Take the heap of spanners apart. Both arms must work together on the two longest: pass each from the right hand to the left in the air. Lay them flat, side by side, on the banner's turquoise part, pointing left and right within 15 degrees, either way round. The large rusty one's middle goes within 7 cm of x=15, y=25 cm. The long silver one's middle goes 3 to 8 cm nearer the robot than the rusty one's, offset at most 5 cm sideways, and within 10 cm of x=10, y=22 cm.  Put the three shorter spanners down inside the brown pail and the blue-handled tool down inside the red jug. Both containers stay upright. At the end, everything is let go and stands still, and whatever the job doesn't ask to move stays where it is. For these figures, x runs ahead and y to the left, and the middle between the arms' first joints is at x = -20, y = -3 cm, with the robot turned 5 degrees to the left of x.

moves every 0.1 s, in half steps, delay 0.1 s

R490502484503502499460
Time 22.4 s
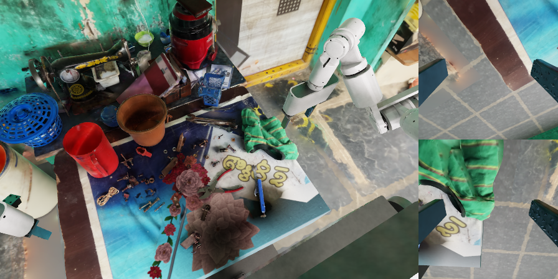C560 R578690381499600502589500546094e625652354 L390668283505600496598494479094e376632237

R481500472504508500460 L497500496
R466504440507512499460 L497500496
R450508413510516498472e471516487
R442510403511516501485e507456526
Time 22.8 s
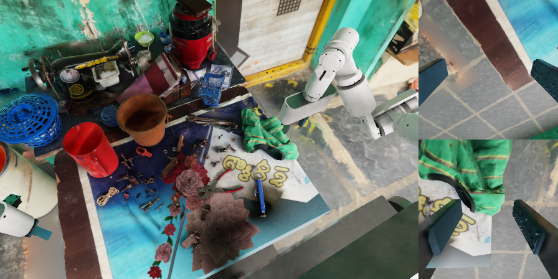C560 R570692364501600508593496535046e621648356 L390668283505600496598494479094e377632237

R444510399512516499495
R447508398513516497500
R444506399513514497500e414398539
R441516404514514498500
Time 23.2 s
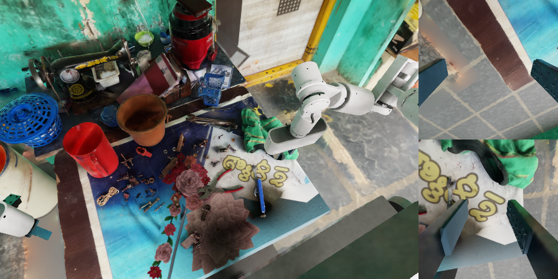C560 R561695344505599515597492523043e613638360 L390668283505600496598494479094e377632237

R440528403513516500500
R444540404511516501500
R448546410509516500500e395530441
R460536434507510499500e423510458
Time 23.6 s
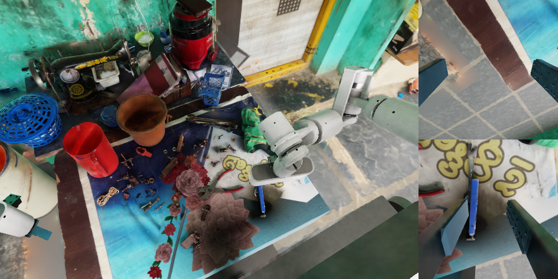C560 R550703324509597522599489509043e591641353 L390668283505600496598494479094e377632237

R472522458504506500500
R483508480
R491500495
R495500502
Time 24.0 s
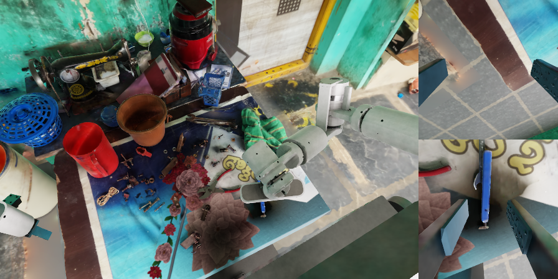C560 R547706318510597524599488507043e582643348 L390668283505600496598494479094e377632237

R495498502
R495498502
R496498500
hold
R499512502502502501486
R500524504502502501486
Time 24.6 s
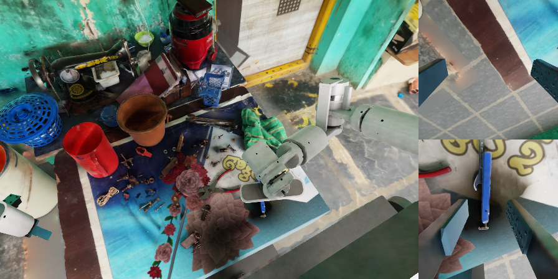C560 R546707319510596525599489506035e583644348 L390668283505600496598494479094e377632237

R501542503499502502494
R503558504499504502500
R503552504e513512500
R504540502500504500500e507506499
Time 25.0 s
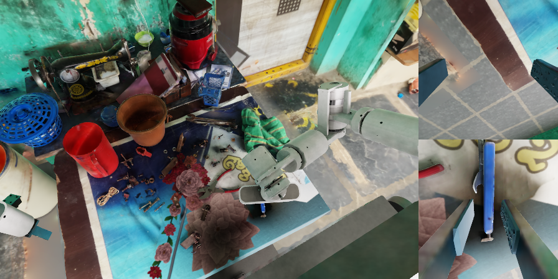C560 R547717319509597524599490504030e586647347 L390668283505600496598494479094e377632237

R502524501
R500512500
R500504500
hold
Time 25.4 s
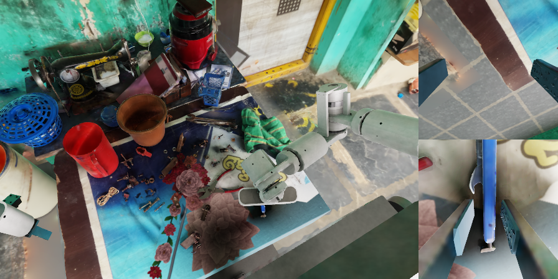C560 R547721319510597524599490502030e587648347 L390668283505600496598494479094e377632237

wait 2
R500502500
R500504500
R500504500
R500506500
R500506500
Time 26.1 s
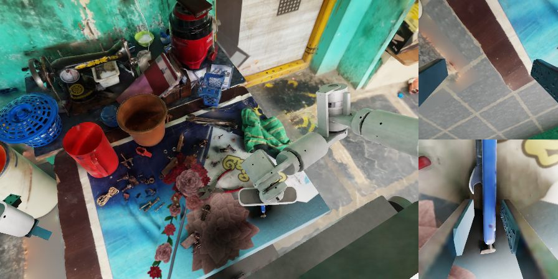C560 R547721319509597524599490502030e587648347 L390668283505600496598494479094e377632237

R501504498
R500504500e495490504
R500506500e495488506
R500500500
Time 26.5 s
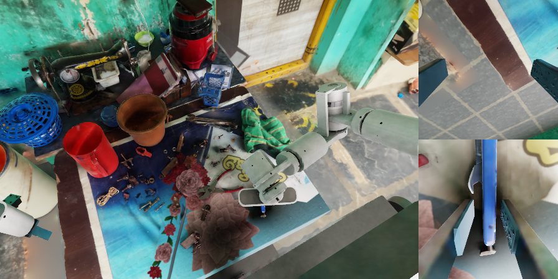C560 R547722319509597524599490503029e587647347 L390668283505600496598494479094e377632237

R500500500
R500498500
R500496500
hold
R500500500500500500471 L516498513502500496460
R500500500500500500471 L532498525505502491460
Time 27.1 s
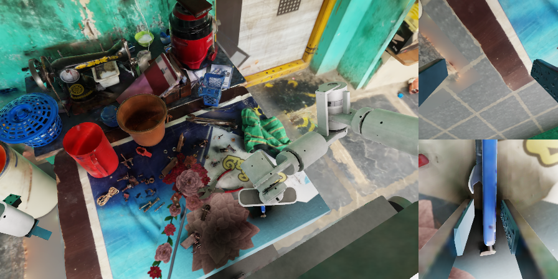C560 R547722319509597524599490503018e586646348 L391668283506600496598494479083e377631237

R498488499500500500482 L559498546509502482460e500484509
R497476501500500500487 L581498565510502476462e503484515
R484458514504492505487 L592496575512504472476
R470442527512486508487 L596496576513504471489
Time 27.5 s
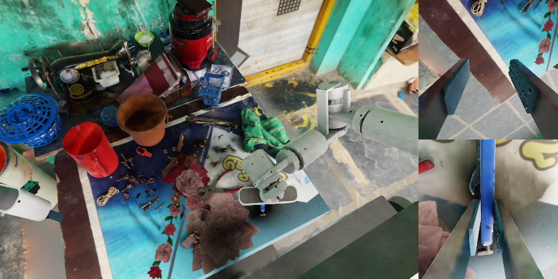C560 R546717321508596526600491504013e585643349 L407667296522597504595479476037e380631242

R452434549519476515490 L599496578515504472500
R436432568526464520490e491426531 L599496578515504472500
R426434570529462522490e493426530 L600496576513504471500
R420438567531462523490 L599496578513504471500
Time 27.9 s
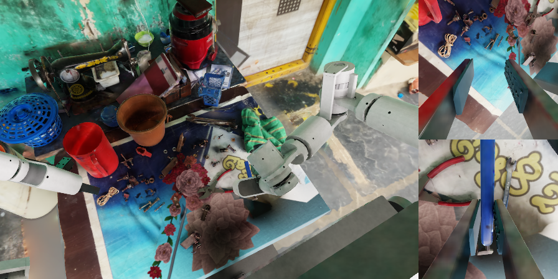C560 R533703333487590542596501527013e582631353 L429666314544589513587462470034e388635250

R405450541530460525490 L599496578513504471500
R392458518530460525490 L600496576513502471500
R383464500530460525490 L596496575512502472500
R378470491531460523490 L593496573512504472500
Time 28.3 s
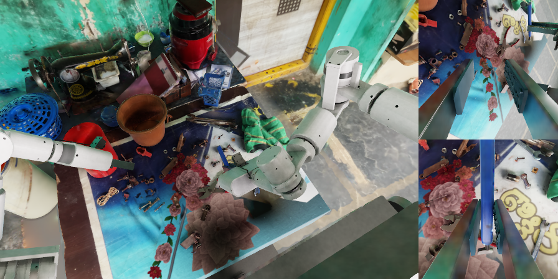C560 R510693339457574552582509556013e579623354 L450665331562576520577447464034e398639257

R377472490531460523490 L569496554510502480500
R378470488530458525490 L547498536506500488500
R390472490527462521490 L526500520502502492500
R401476491524468519490 L508500506
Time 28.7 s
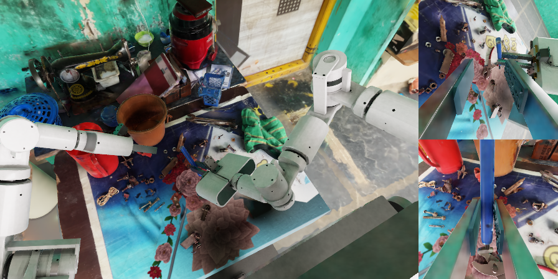C560 R484687337430552549560506580013e574622352 L461665339571567522570441460034e405641260

R436484494516480513490e506524497
R469492495508488506490e512528499
R488498498
hold
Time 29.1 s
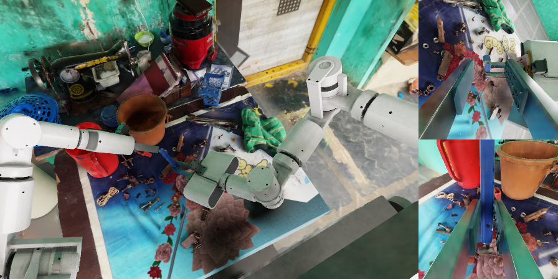C560 R474685336422544545551503586013e574624351 L461665340571567522569440460034e406641261

hold
hold
L506508501
L512514504
L519524507
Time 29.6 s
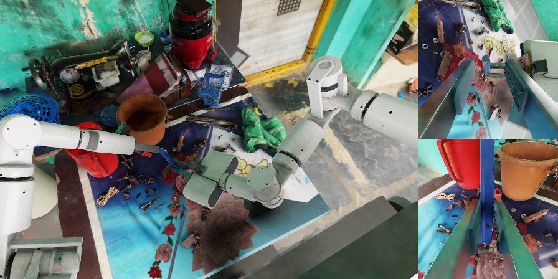C560 R474685336422544545551503586013e574624351 L462666340571567523569440460034e407642261

L527534509502498501500
L523528507502498501467
L516520504500500500467
L508510502500500500478
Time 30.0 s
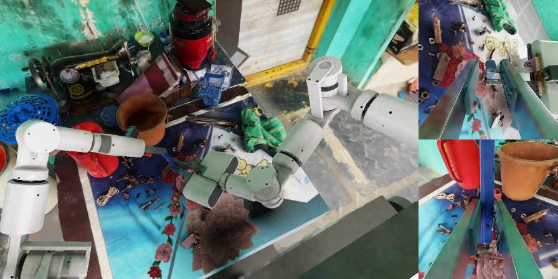C560 R474685336422544545551503586013e574625351 L467672342571567524570441460011e409645261

L502504501500500500490
L500500500500500500490
L500500500500500500490
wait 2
R502500501500500500529
R503498499500500500529
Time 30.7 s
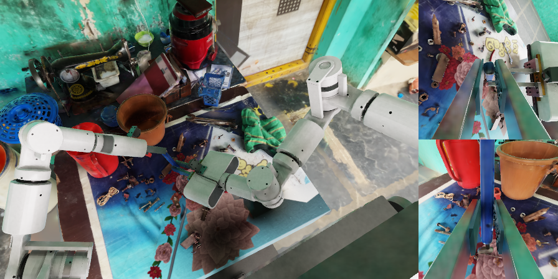C560 R474685336422544545551503586020e574624351 L467672342570567524570441460011e410645261

R513494496501500498522 L496496500
R525490491501500498508 L492492503501498503490
R539490511497496496500e541488530 L469472511503494513490
R551496533494490495500e571470550 L448454518503490520490
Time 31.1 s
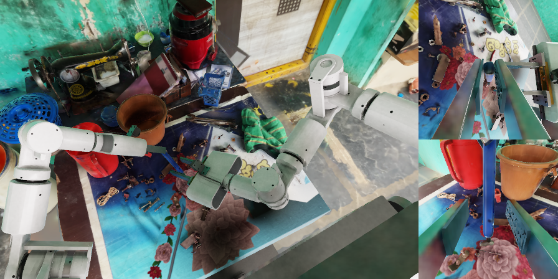C560 R479683335421545542548503587042e579621355 L465670343567570525573444461011e408641262

R555508571489486490500 L428434526504486527490
R554516600489482487500 L413422529506484532490
R555518616487482486500 L407422533508482533490
R553520615487480486500 L404426534506482532490
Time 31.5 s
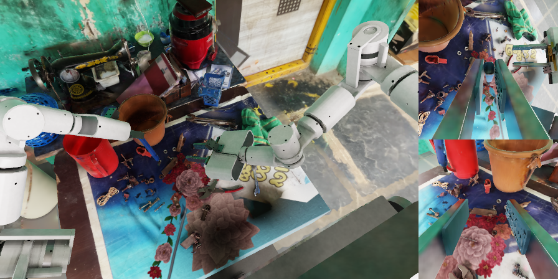C560 R490686353421555527537507593042e598606365 L447655349547581535587463469011e403628265

R553518615487480486500 L398442535506484532490
R552518613487480486500 L390456538508482533490
R550524612487482486500 L385468540508482533490
R548532604488480485500 L383474539505482534490e506458510
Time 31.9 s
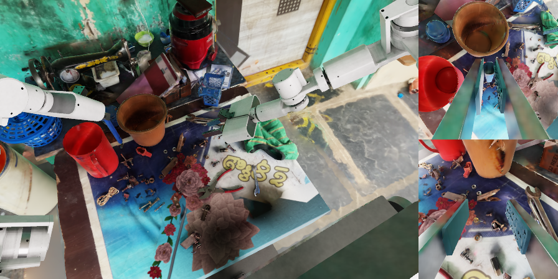C560 R502692378424565509523513596042e606590366 L424645357520588544597488480011e401614267

R546546598489476486500 L403480531504484527490e514472512
R546558594489476487500 L426484525503488520490
R538554574489482487500e454586501 L459490515503494513490
R531544559492486489500e462596496 L484494505
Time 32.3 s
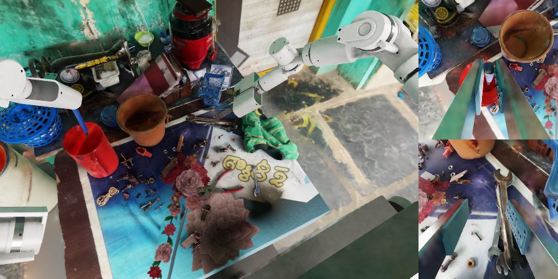C560 R511701399431572492510520598042e595594365 L406642362501589546599504489011e401608268

R517530529494490495500 L493500501
R509514509 Le514510507
R504506502 Le516510508
hold
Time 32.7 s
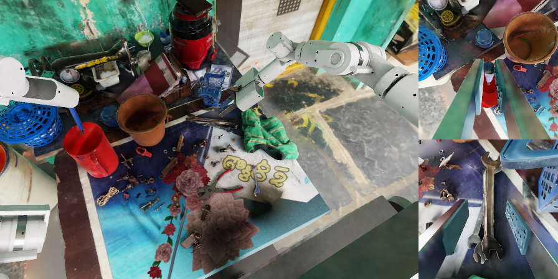C560 R513705403433573487506522597042e592605364 L406641363501588547599505488011e402609269

hold
hold
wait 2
R501512498499500497526 L500518500
R499524497499500497526 L499538497
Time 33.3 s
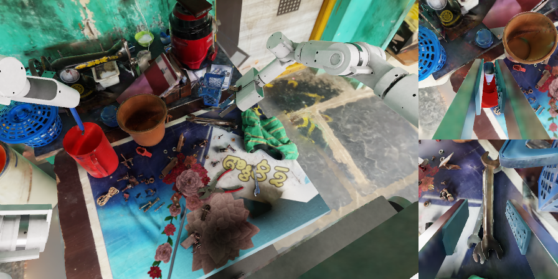C560 R513706403433573487506523597052e591607364 L406643362501588547599505488011e403612269

R499542493500500500515 L495576493
R500554491 L494604490
R497546492 L495620488
R497534492 L495624488e506594471
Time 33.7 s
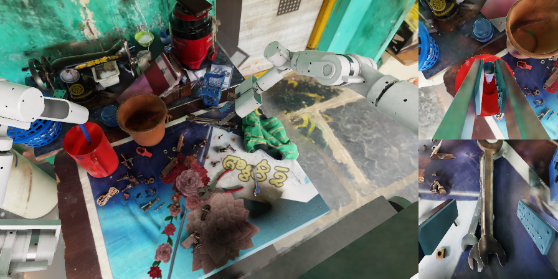C560 R513716402434574487507523597067e590614363 L405666361501588547599505488011e402628264

R498518495 L495618488e510584472
R499508497 L495610488
L496584491
L497560492
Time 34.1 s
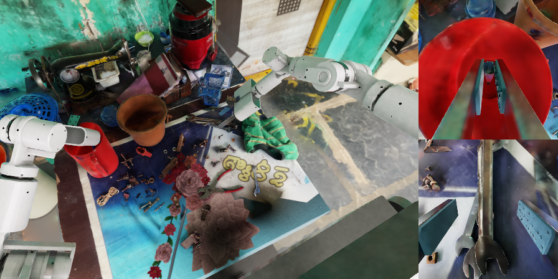C560 R512718401434574487507523597067e590617363 L404686359501588547599504489011e402640259

L498534495
L499516497
L500506500
hold
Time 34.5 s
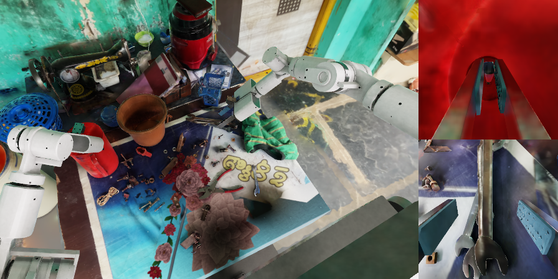C560 R512718401434574487507523597067e590617363 L404690358501588547599504489011e403644257

hold
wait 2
R501502498
R501504498
R500504500
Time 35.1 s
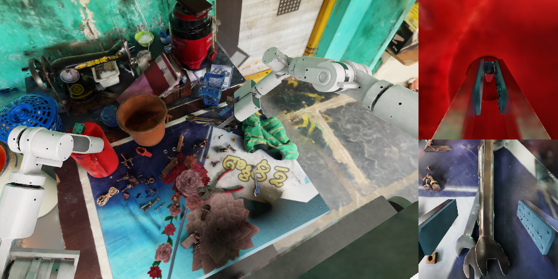C560 R512718401434574487507523597067e590617362 L404690358501588547599504489011e403644257

R498506499
R499506497
R501504498
R501504498
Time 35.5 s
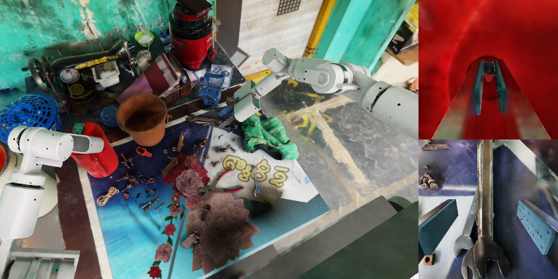C560 R512719401434574487507523597067e589618362 L404690358501588547599504489011e403644257

R501506498
R500500500
R500500500
R501500498
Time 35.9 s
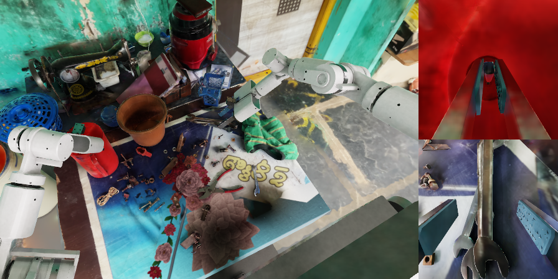C560 R512719401433573487506523597067e589618362 L404690358501588547599504489011e403644257

hold
hold
hold
hold
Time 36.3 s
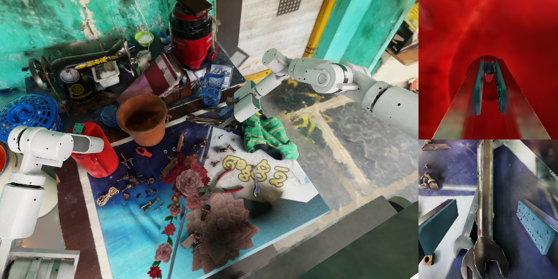C560 R512719401434574487507523597067e589618362 L404690358501588547599504489011e403644257

R503500499500500500460 L500500500500498500520
R500498500500500500460 L500500500500498500520
R500498500500500500460 L500500500500500500513
R500500500500500500460
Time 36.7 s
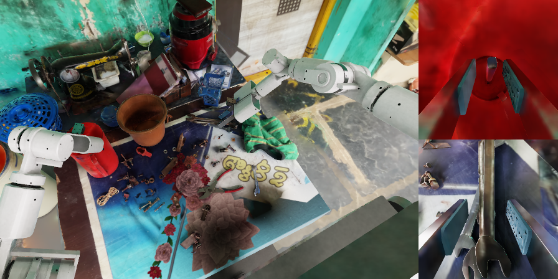C560 R512719401434574487506523597023e590618362 L404690358501588547599505489030e403644257

R500500500500500500470
R500500500500500500484
R500500500500500500488
R500500500500500500488
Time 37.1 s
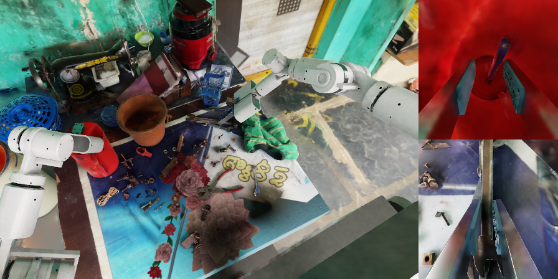C560 R512719401434574487507523597012e590618362 L404690358501588547599505489030e403644257

R500500500500500500488
R501490503 L501480503
R502478505 L500462504
R501458489503496499490 L508430506500502500500
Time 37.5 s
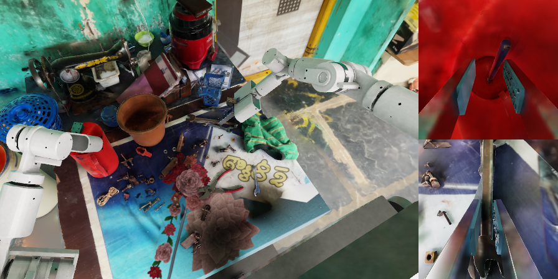C560 R513718400434574486506523597012e590613363 L403686359500588547599505489030e402641259

R503442472504494500490 L514408507500506500500
R500432444509490500490 L543424500504524497500
R497432419512484499490 L570450491505538496500
R475440413511482501490 L596486480504552493500
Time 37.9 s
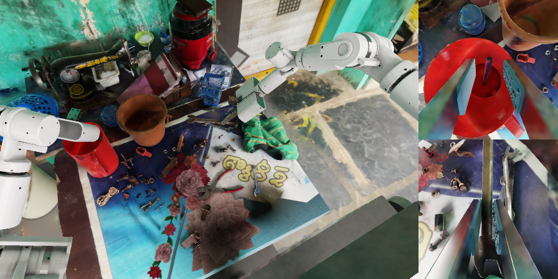C560 R514705388436575485497518598012e591595363 L413671358510588547596504473030e402635262

R456450414512482499490 L615510474505566491500
R430462417512482499490 L618526471503568490500
R412472423512482499490 L614534471505568491500
R406476424512482499490 L612542470505568491500
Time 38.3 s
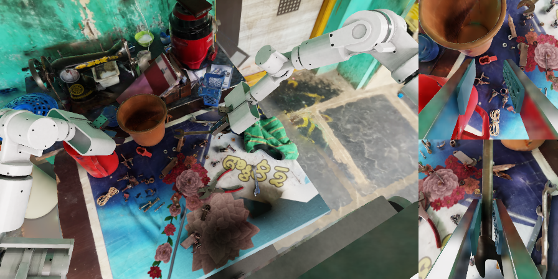C560 R500697371438577483484509598012e583581357 L437675352538584538569501428030e404637262

R404478424512480499490 L610548471503566490500
R413482428512482499490 L588538478502552492500
R421482435512484499490e447494455 L566526485503538495500
R449488455507488499490e469500473 L535512493502520496500
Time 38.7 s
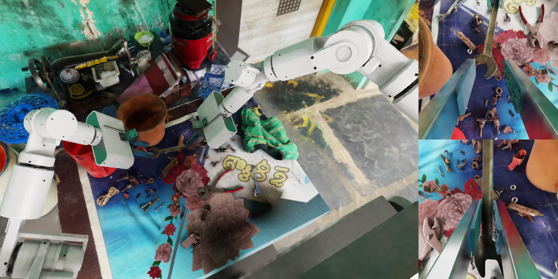C560 R481692355441579481472502596012e569578347 L457684347555581520534501406030e409637265

R473494479504492500490 L513504497
R487498491
R497500496
hold
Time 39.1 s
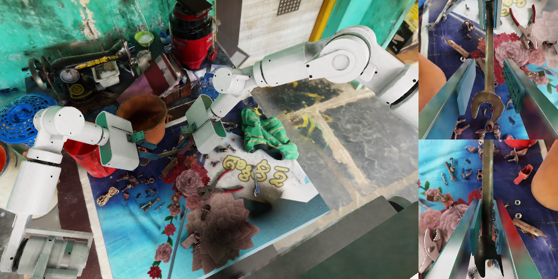C560 R477691352442579481468499595012e566578344 L459684347556581519532500405030e411636266

hold
hold
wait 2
L505508503500502500500
L510514503
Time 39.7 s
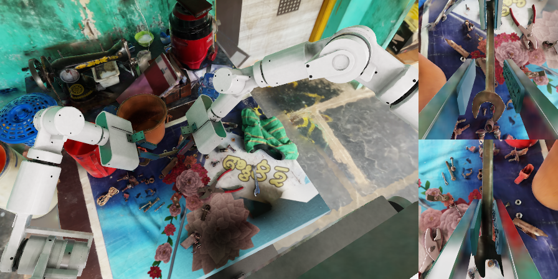C560 R477691352442579481468499595012e566578344 L459685347556581519531500405030e412637267

L518526505
L525536508
L522530505500502500470
L516520504500502500470
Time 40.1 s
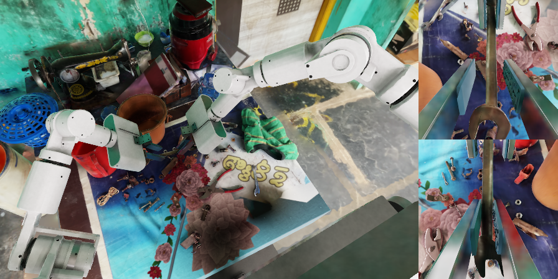C560 R477691352442579481468499595012e566578344 L463691348556581518531500405019e414638267

L508510502500502500481e495492502
L502502501500500500488e488490501
L500500500500500500488
L500500500500500500489
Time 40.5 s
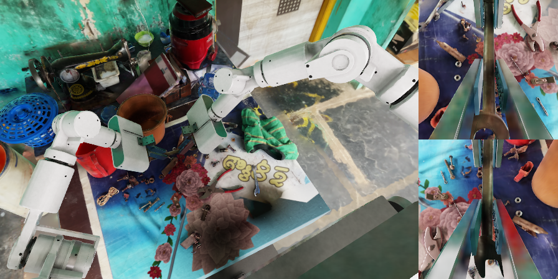C560 R478692353442579481469500595012e566578344 L464692349556581518530500405013e414637267

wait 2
R500498500500500500530
R500498500500500500530
R511488506501500498522 L498502495
R521478511501500498509 L496502491
